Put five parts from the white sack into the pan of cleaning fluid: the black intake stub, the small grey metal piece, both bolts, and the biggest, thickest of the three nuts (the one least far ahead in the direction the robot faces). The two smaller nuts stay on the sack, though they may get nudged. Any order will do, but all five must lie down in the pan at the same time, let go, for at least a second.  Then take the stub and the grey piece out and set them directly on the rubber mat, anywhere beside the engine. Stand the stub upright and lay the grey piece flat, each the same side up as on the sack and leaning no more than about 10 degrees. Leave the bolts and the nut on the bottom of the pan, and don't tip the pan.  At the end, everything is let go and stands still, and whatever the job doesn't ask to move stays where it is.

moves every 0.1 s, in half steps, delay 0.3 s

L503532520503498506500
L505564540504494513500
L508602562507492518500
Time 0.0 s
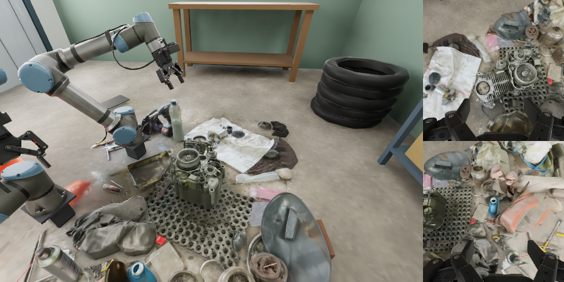C537 R386597334542589480454502411087 L460594479542588478454500411088

L508616571507490521500
L508626576508490523500
L509626578508488523500
L509624575508490523500
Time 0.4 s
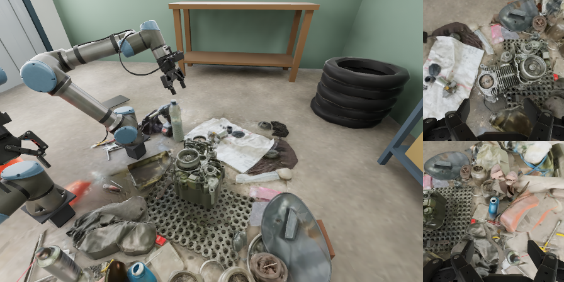C537 R386597334542589480454502411087 L461607486536592482458499409088

L508624576508490523500
L508624576508490523500
L508626576508488523500
L509626575508488523500
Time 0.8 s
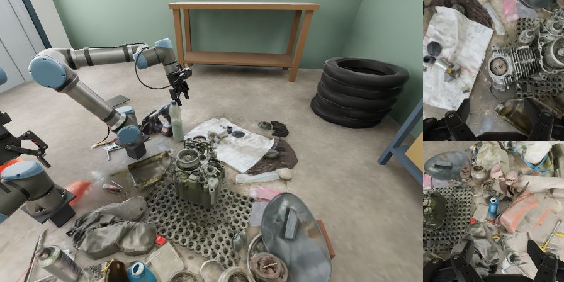C537 R386597334542589480454502411087 L463629500524597489464498407088

L509624575508490523500
L508622576507490521500
L506618572507490521500
L504596558506492517500
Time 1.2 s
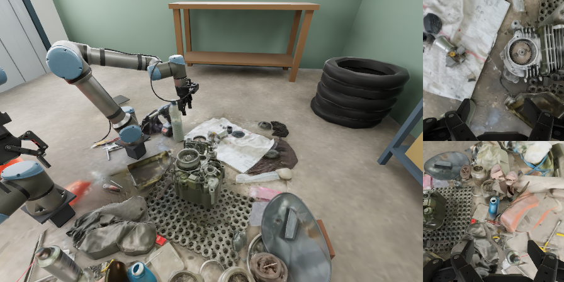C537 R386597334542589480454502411087 L465652514510599496471499404088

L504574544506494514500
L503536523501496507500
L500516508
hold
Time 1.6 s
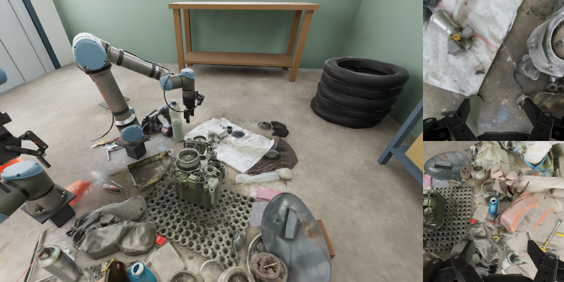C537 R386597334542589480454502411087 L466672526498600500477500403088

hold
hold
hold
L501528510503500509467
